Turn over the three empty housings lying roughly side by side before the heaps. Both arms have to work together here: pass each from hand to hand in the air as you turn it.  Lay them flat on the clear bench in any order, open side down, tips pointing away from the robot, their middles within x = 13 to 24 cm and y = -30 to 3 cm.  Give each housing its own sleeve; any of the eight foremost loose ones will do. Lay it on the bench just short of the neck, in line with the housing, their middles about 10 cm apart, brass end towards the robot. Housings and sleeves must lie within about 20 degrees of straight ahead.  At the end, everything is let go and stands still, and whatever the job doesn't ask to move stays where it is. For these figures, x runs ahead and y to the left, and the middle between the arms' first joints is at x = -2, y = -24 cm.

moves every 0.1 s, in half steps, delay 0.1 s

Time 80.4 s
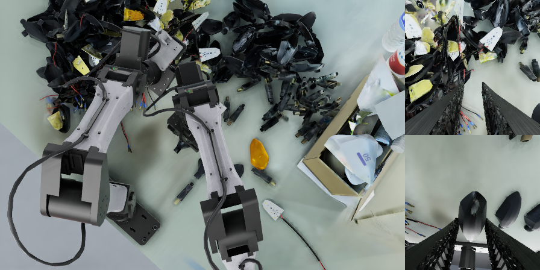C577 R492754311484598490576506435047 L482743353537581546576502435033

R501550479486498498490
R500548477486498498490
R501546476485498497490
R500542477485498497490
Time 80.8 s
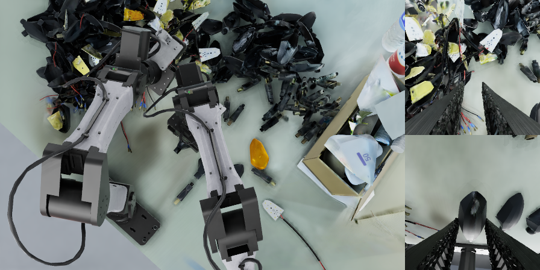C577 R492755311483598490576506435047 L483743354537580546576502435033

R500542477485498497490
R500540477486498498490
R501534479487498497490
R500520484492498499490
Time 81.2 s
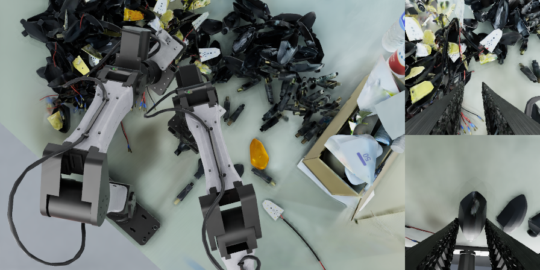C577 R492760309484598485576502435047 L483743354537580546576502435033

R498508491
R498502494
R499500496
hold
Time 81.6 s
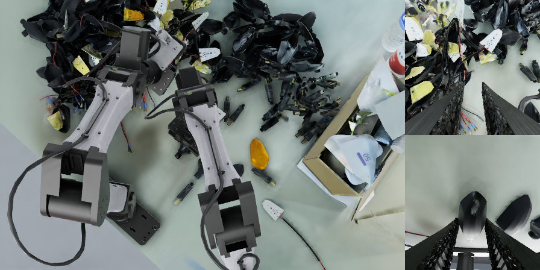C577 R492761308484598484576502435047 L483742354537580546576502435033

hold
hold
R502498499500500500517
R502498499500500500517
R502498499500500500512
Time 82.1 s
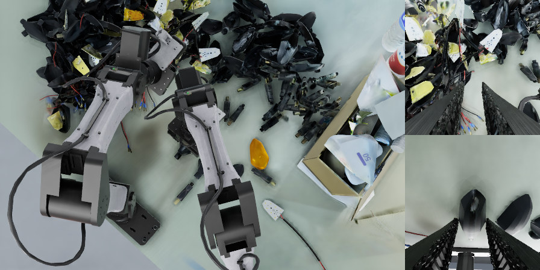C577 R492761308484598484576502435062 L483742354537580546576502435033

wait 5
R500486500
R500476500
R501454502
R504430505502498499500
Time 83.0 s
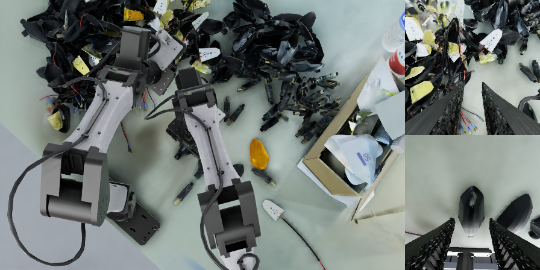C577 R492761307485597483576501435062 L483743353537580546576502435033

R516424520509488498493
R530432527512480496493
R553462537514470489486
R570482549517464483486
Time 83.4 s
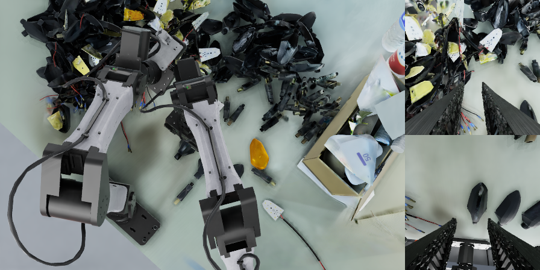C577 R491750312483598489581507442051 L483743353537581546576502435033

R586502562521458481486
R591512565521456478487
R588508568524454478492
R578502568525456480500
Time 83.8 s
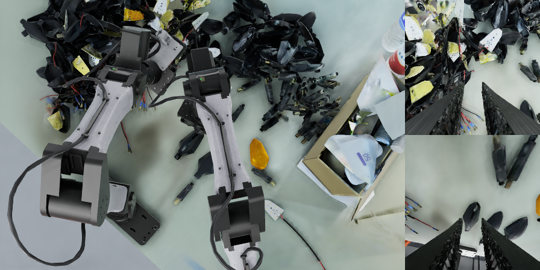C577 R502750320490599496591507459033 L483743353537581546576502435033

R563498565525462483500
R553498565526468484500
R549500561524474486500
R545502559523478487500
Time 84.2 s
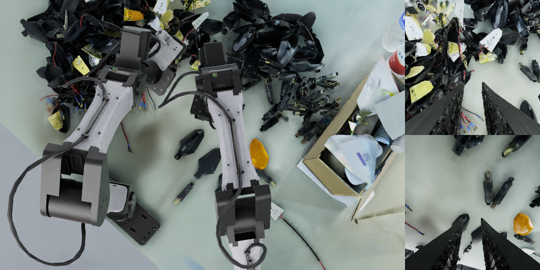C577 R508750325494600502597506477033 L483743353537581546576502435033

R544502554521484488500
R539502551518488488500
R535500546517490489500
R534500545515492490500
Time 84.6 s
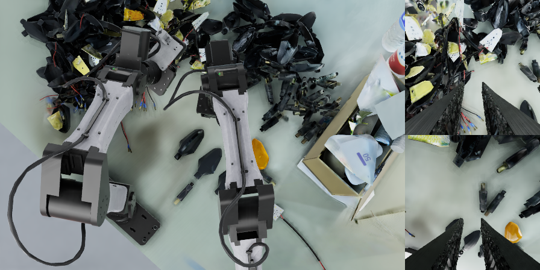C577 R511751327496600505599504485033 L483743353537581546576502435033

R534498545517492492500
R536496548518492491500
R534496545518494491500
R530496540517498492500
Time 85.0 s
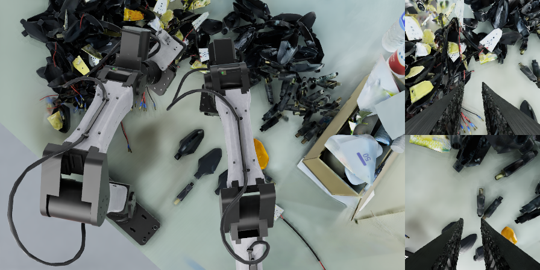C577 R513751329497600507599504490033 L483743353537581546576502435033

R525496537514500492500
R524496532512502493500
R522496531512502493500
R524498530512502493500
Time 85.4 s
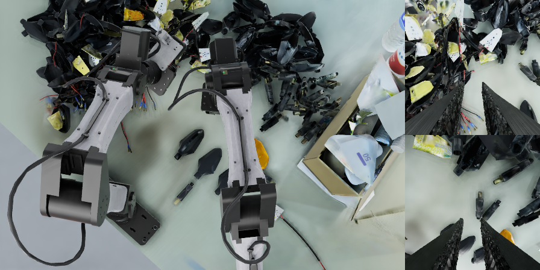C577 R513751330497600509600503491033 L483743353537581546576502435033

R521498526511502494500
R514498520507502497500
R507498512
R499498506
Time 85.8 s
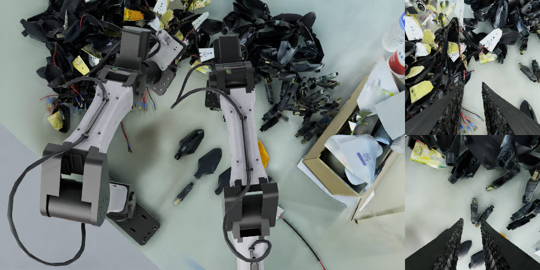C577 R516751334500599513599501490033 L483743353537581546576502435033

hold
hold
hold
hold
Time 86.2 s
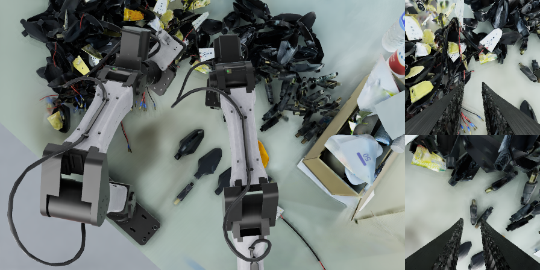C577 R516751334500599514600501490033 L483743353537581546576502435033

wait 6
R498510501
R501518504
R502530509
R503536513
R503534516
R503530513
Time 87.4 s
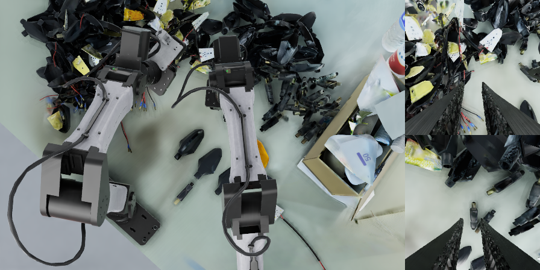C577 R516755335500599512600501490033 L483743353537581546576502435033

R505526509
R504524505500498500500
R504528502
R505528496
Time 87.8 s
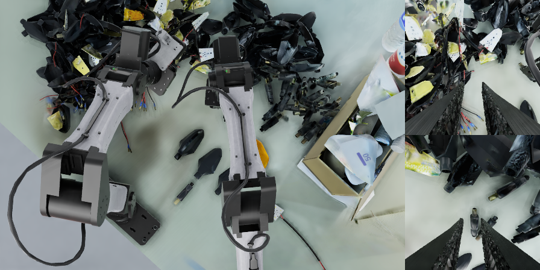C577 R516757337500599514600501491033 L483743353537581546576502435033

R505532496
R505532493
R505528493
R505524493
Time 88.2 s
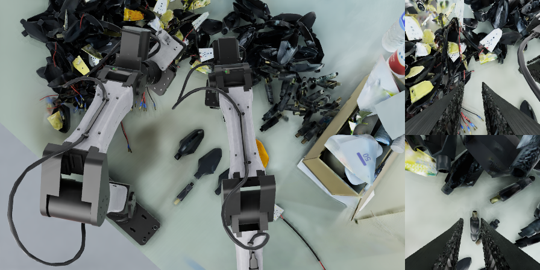C577 R516760336500599513600501491033 L483743353537581546576502435033

R505514496
R505512496
R505512496
R505512493
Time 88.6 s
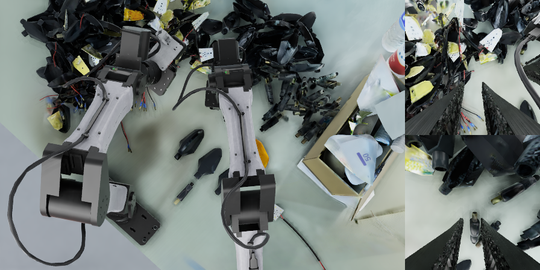C577 R516761337500599514600501491033 L483743353537581546576502435033

R505510493
R503508495
hold
R500496503
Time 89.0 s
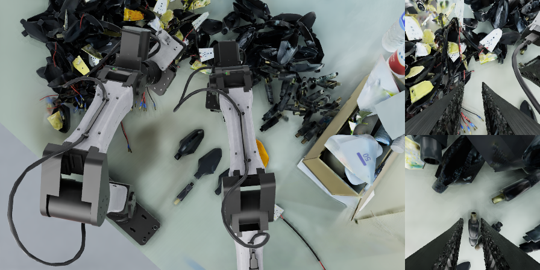C577 R516762336500599512600501491033 L483743353537581546576502435033

R500496503
R500496503
R500496503
R500496503
R500496503
R501496502
R500496503
R500496503
R500496503501500502493
R498496501501500502493
R497496500501500502486
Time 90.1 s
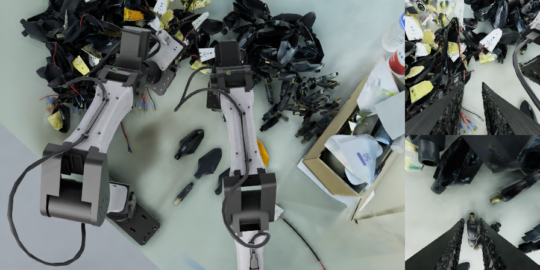C577 R517762336500599512600501491027 L483743353537581546576502435033

R497496500500500500486
R496496498500500500487
R497496497500500500490
R497498497500500500493
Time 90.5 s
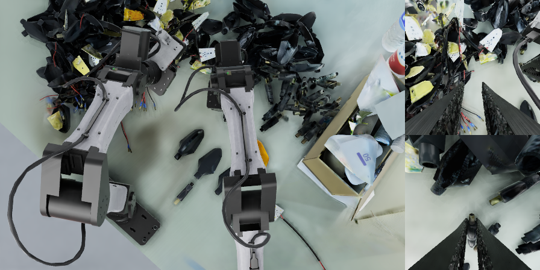C577 R517762336500599513600501491016 L483743353537581546576502435033

R497498497500500500494
R496488495497500500490
R495480491
R495454491497496500490
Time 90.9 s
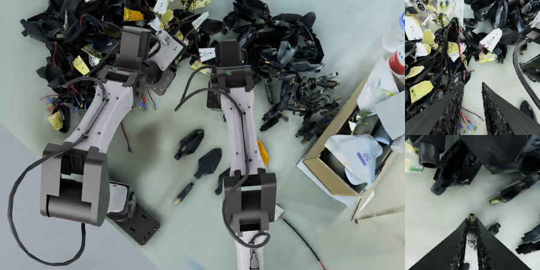C577 R517762337500599513600501491016 L483743353537581546576502435033

R497434487497494500490
R494432477497484500490
R492450458493472498490
R490470436490460498490
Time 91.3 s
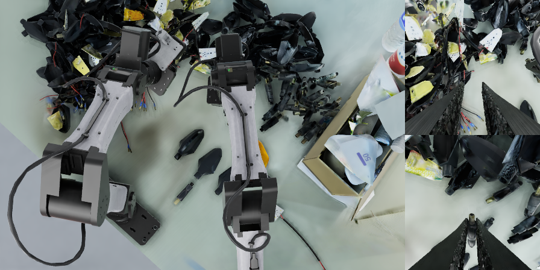C577 R517756336500599514600500496016 L483743353537581546576502435033

R486466434496450498490
R479460445503444500490
R473456463513440503490
R469462468514438504490
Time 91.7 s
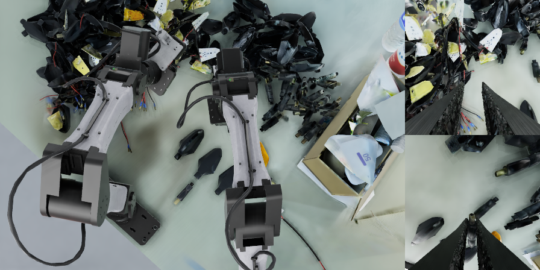C577 R517754322499600506598500522016 L483743353537581546576502435033

R468470464511436504490
R468472464511436504490
R470474463511436504490
R469472461509436505490
